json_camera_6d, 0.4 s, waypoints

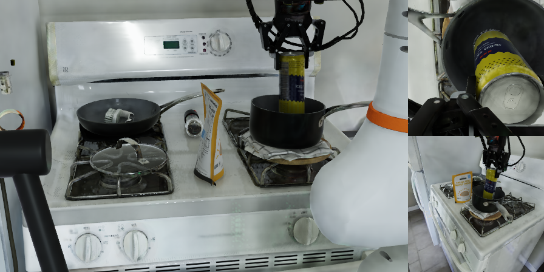R 189 -154 1152, 3 94 33, -99 7 -11, 57. Camera 494, 0 -93 -36
{"arm": {"position": [0.189, -0.154, 1.152], "rotation": [0.132, 0.322, -0.937, -0.991, 0.071, -0.115], "gripper": 0.057}}

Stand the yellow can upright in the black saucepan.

{"arm": {"position": [0.186, -0.114, 1.171], "rotation": [0.144, 0.351, -0.925, -0.990, 0.054, -0.133], "gripper": 0.017}}
